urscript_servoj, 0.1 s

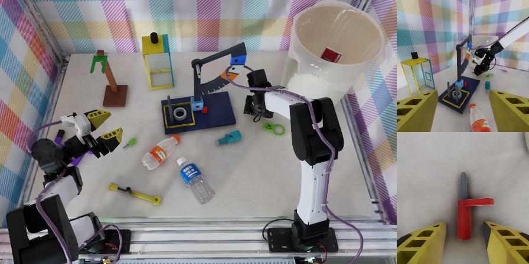R joints 14 120 78 -24 11 24, 467 -222 15, 44 -9 -90, -21 -98 0, 45. L joints 20 66 15 66 73 -14, 277 237 240, 61 -79 7, -79 -61 1, 63. Camera -166 -6 948, 50 1 -87, -1 -100 -1
servoj([0.2494, 2.0873, 1.3686, -0.4265, 0.1967, 0.4240]) # right
rq_move(131) # right
servoj([0.3519, 1.1490, 0.2631, 1.1475, 1.2679, -0.2514]) # left
rq_move(84) # left

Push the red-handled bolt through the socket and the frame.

rq_move(255) # right
rq_move(81) # left
